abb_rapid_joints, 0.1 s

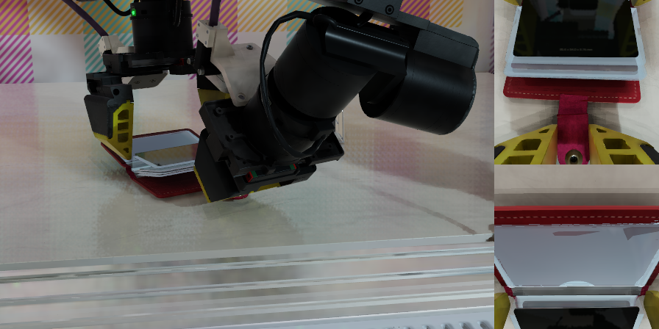R joints 53 137 113 -72 -3 28, 259 48 27, -10 -5 -99, 43 -90 0, 92. L joints -82 125 77 -59 -43 -114, 157 0 13, 63 30 -71, 43 -90 0, 20. Camera -373 65 197, 94 -14 -30, -14 -99 0
T_ROB_R: MoveAbsJ [52.7,136.6,113.4,-72.2,-2.6,27.7], vmax, fine, tool0;
T_ROB_R: g_MoveTo 92.5;
T_ROB_L: MoveAbsJ [-82.0,124.8,77.2,-58.8,-42.6,-113.6], vmax, fine, tool0;
T_ROB_L: g_MoveTo 19.8;

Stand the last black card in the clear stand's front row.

T_ROB_R: g_MoveTo 80.3;
T_ROB_L: MoveAbsJ [-81.7,124.8,77.1,-58.9,-42.8,-113.1], vmax, fine, tool0;
T_ROB_L: g_MoveTo 0.0;
